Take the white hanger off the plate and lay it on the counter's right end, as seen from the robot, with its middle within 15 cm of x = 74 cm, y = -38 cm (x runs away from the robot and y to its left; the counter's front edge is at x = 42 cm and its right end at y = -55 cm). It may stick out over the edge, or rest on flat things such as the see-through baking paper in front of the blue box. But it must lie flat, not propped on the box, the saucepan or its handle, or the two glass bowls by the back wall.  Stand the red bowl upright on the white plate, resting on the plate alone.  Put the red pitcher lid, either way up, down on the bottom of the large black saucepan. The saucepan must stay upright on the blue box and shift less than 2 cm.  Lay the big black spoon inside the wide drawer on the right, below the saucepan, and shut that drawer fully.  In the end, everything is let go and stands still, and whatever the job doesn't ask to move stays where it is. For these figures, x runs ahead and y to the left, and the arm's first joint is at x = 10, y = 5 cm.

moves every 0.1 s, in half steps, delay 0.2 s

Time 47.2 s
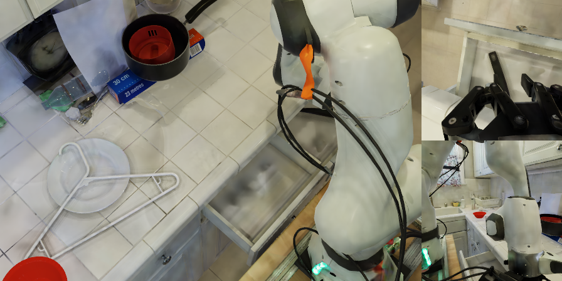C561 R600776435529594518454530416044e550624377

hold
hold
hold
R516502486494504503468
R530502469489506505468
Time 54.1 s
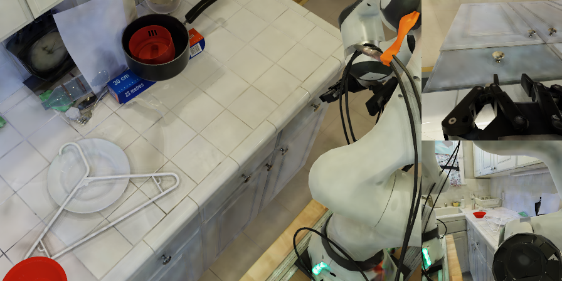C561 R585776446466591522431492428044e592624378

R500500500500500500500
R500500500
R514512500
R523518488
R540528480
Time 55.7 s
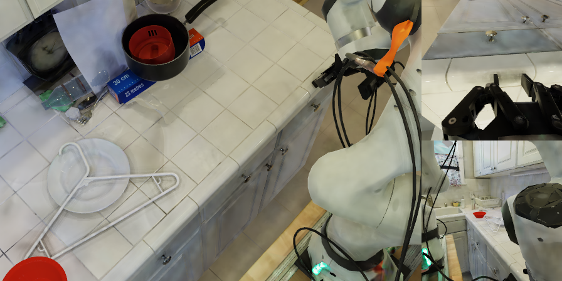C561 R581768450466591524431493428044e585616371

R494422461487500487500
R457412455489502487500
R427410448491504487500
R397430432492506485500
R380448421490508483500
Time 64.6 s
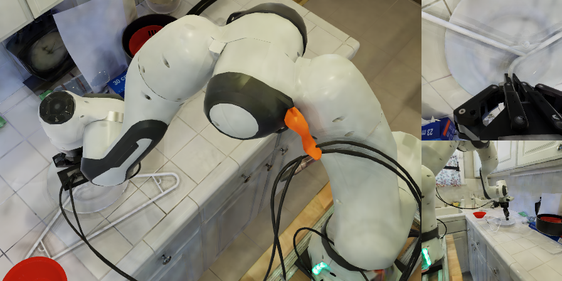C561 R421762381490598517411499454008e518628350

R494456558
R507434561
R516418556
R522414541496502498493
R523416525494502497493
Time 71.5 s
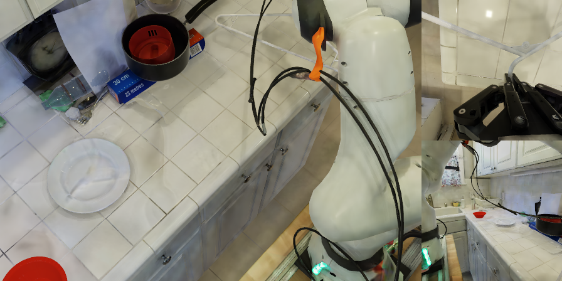C561 R571748500500600503418499558008e560636389

R479600546498514498493
R496590534500512498493
R507572529502510498493
R511550525504510498493
R514534524504510500493
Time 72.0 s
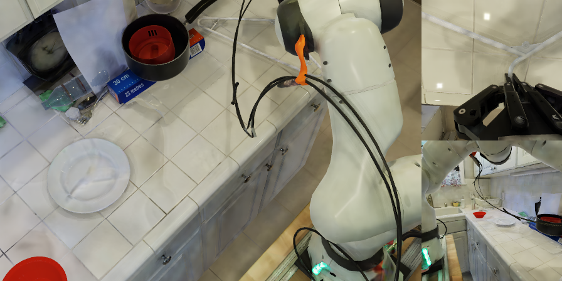C561 R562765505502600500421501561008e556649396

R514518522504508500493
R514506520506508501493
R514500518506508501493
R515500514504508500493
R513500513504508500493
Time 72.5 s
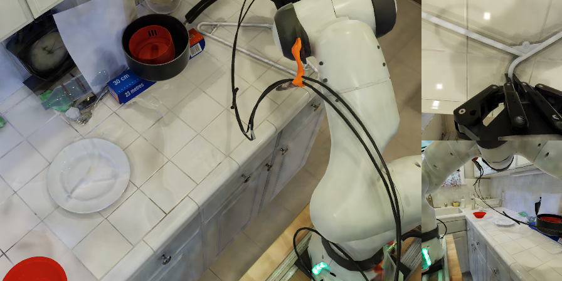C561 R562769507502600500421501561008e556654398

R513500511504508500493
R513500511504508500493
R509502507
R504502504
R500500500
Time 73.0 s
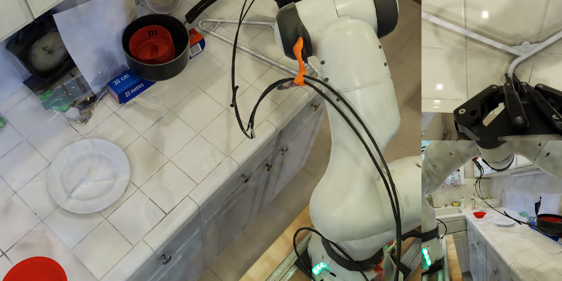C561 R564769508501600502423500564008e557654398

hold
hold
hold
hold
hold
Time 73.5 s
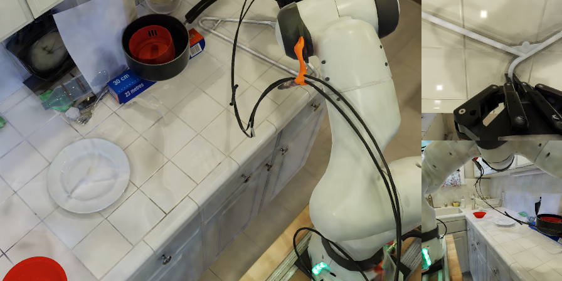C561 R564769509501600502424499564008e558654398

R502500498500498498540
R500500498500500498540
R500500498500500500540
R500500498500500500539
R500478496500500500531
R500456496498500500523
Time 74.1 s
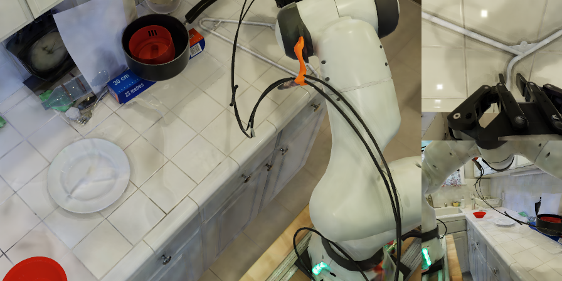C561 R564769509501600502423499564036e558654398

R496432483498502500514
R490414467496504498506
R476422425490510497500
R462436387487516495500
R446452345483522494500
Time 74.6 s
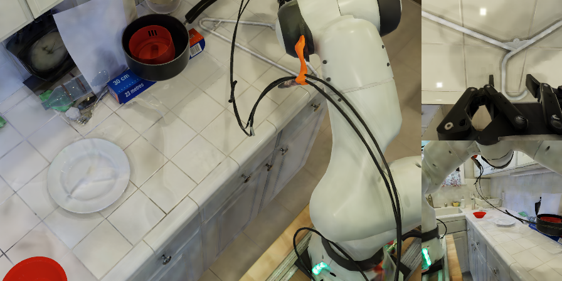C561 R562761509502600504424499565059e556649395

R439462318479528492500
R435464302479530492500
R434464296479532492500
R434462294481532494500
R434460296481532494500
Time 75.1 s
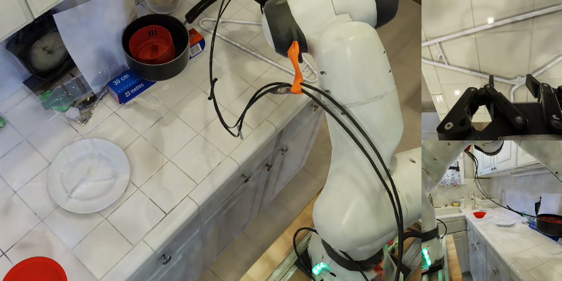C561 R549756485508599494435510576059e548634384

R431460299481530494500
R429460303481530494500
R426462309480530496500
R424464313480530496500
R421464318482530496500
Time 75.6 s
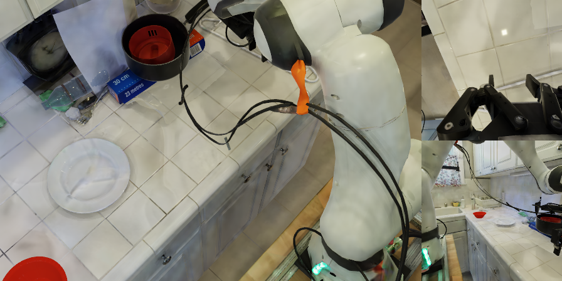C561 R532752453512598482451521585059e543621368

R418466324482530496500
R412466328482528498500
R408466331482528498500
R401468334482528500500
R395468336482528502500
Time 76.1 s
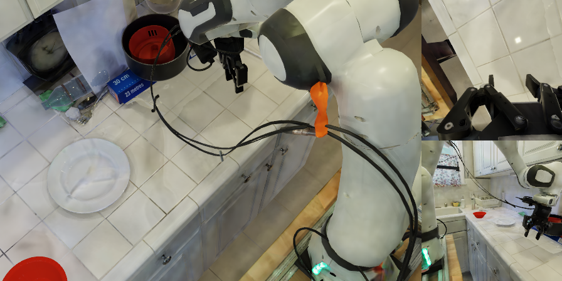C561 R514748425512595472467531589059e543613356

R391470339480528502500
R388472343480528502500
R386472349480528502500
R383474355480528502500
R381474358480526502500
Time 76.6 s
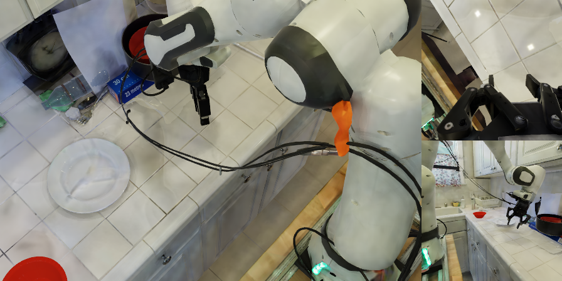C561 R491746398509592462481539590059e542610348

R378474362482526502500
R371472369482526502500
R367472375481526504500
R362474380481524504500
R360482384480524502500
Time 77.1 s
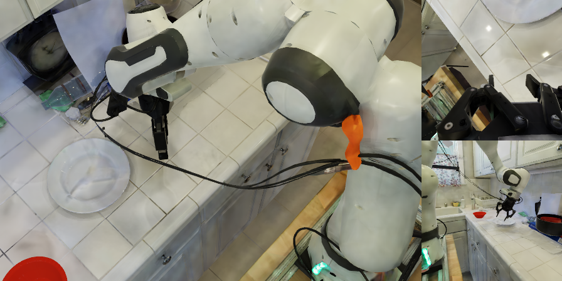C561 R467743373503589454494546589059e538610343

R357488388480524500500
R355492388482524500500
R353494388482522500500
R351494389482522500500e440540500
R349494391482522502500e438544499
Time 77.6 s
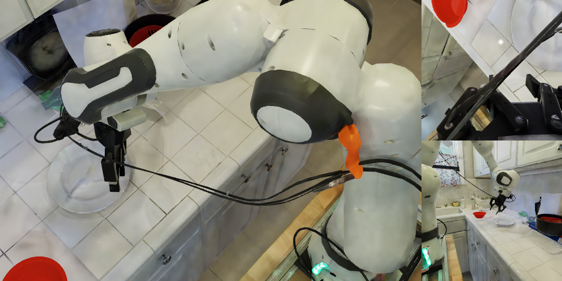C561 R443739350496585447505553584059e531613340

R349494393482524502500
R361496407484522502500
R374498416486520502500
R399518433488516501500
R419536445490514501500
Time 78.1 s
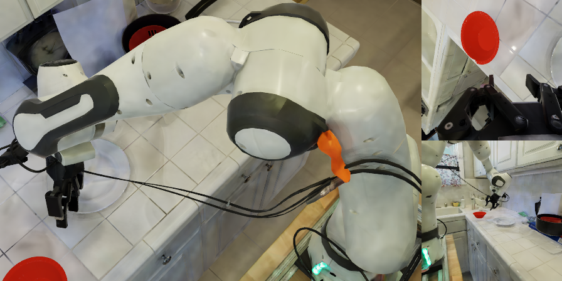C561 R419738330489581442514559579059e521620338

R446548464492510501500
R462552476492508501500
R473536487494506501500
R479516494494504503500e483518494
R480502496495504506500
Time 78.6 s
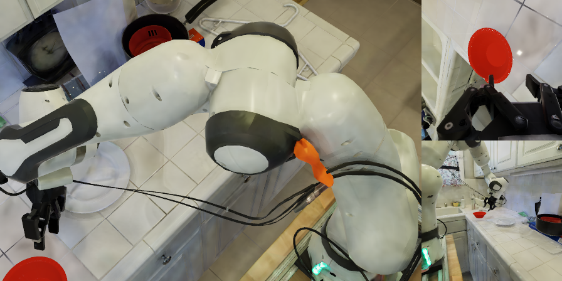C561 R411746322488579440519561577059e515626337

R482494496495502506500
R486494498497500506500
R488494501
R492496501
R496500500
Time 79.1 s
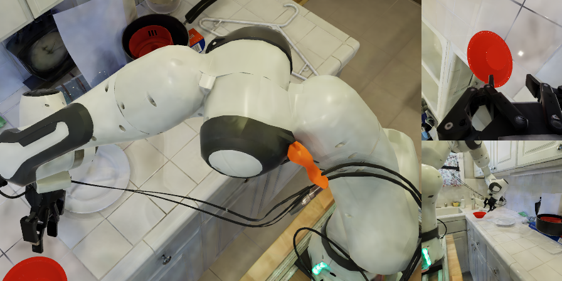C561 R409746322486579440519562576059e513627336

hold
hold
hold
hold
hold
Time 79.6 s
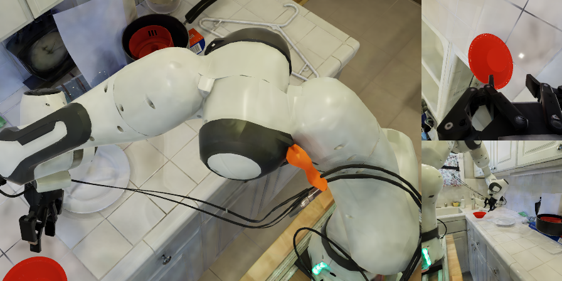C561 R408747322485578439518562576059e513627336

hold
R498520498498500498478
R496542496498502500478
R494558485500502500481
R488564477500502500490
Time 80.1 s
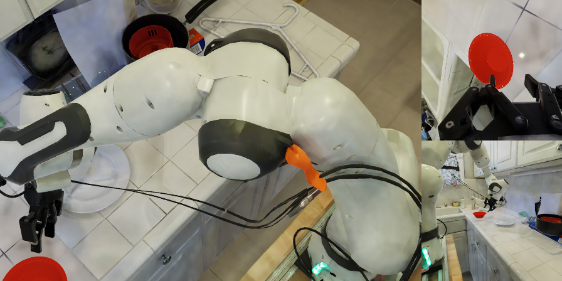C561 R408748321485578439518563575046e512629336

R483562468
R480556464
R480548464
R481542468
R484528480
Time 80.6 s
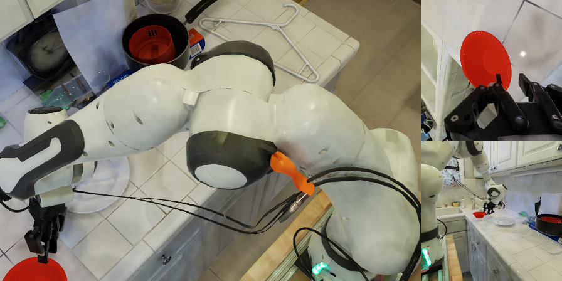C561 R408759316487577438519563575036e508634335

R487516491e491510491
R488506497e497504494
R490500501
R492500503
R494502503
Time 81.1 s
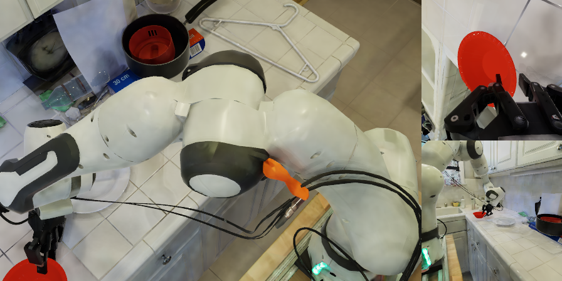C561 R407762313486577438519564575036e506637333

R496502504
hold
hold
hold
hold
